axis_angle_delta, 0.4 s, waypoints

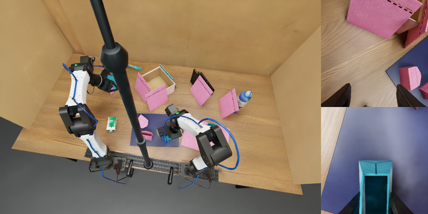R 190 -91 45, -7 19 -98, 92 38 1, 29. L 389 251 219, 27 -50 -82, -52 -79 31, 47. Camera -126 -47 1003, 46 2 -89, 8 -100 1

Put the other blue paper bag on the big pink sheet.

right position: 0.1 -0.1 5.6; rotation: 0.93 -0.36 0.08 0.5; gripper: 1.9
left position: 0.0 0.0 0.0; gripper: 4.6
